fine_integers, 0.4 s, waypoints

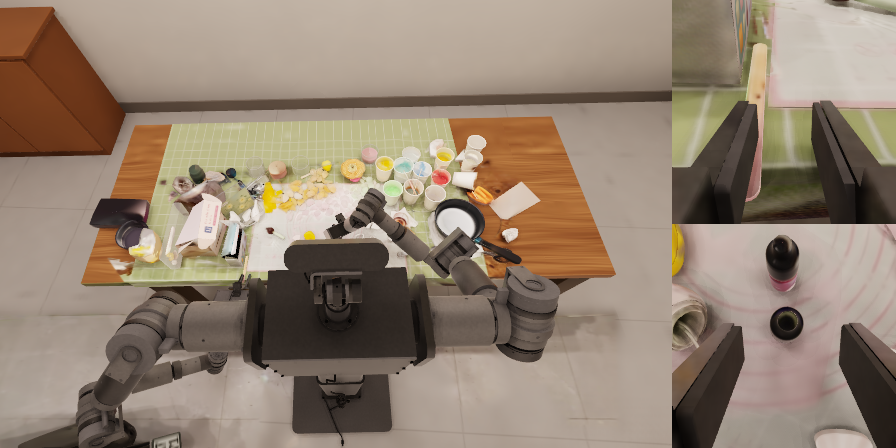R 425 -16 100, 35 17 -92, 45 -89 0, 36. L 282 340 18, 93 -9 -36, -8 -100 6, 20. Camera -170 -6 1255, 48 1 -88, -2 -100 -2
42454,-1594,9966,-29127,-6969,-5879,3576,28228,33995,1814,25165,-441,17211,2033

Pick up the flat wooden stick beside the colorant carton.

42452,-1603,9942,-29130,-6973,-5876,3626,27327,34319,1975,25299,-575,17072,2076
